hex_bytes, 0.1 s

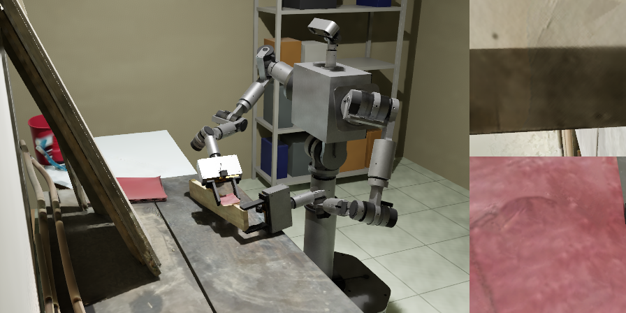R -23 723 1562, 26 54 -80, -96 3 -29, 58. L 38 757 1481, -86 7 -50, 11 99 -4, 72. Camera 834, 0 34 94, 100 0 0

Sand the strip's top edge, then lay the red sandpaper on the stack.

8297F58348008008003D97FC80280180080080092C
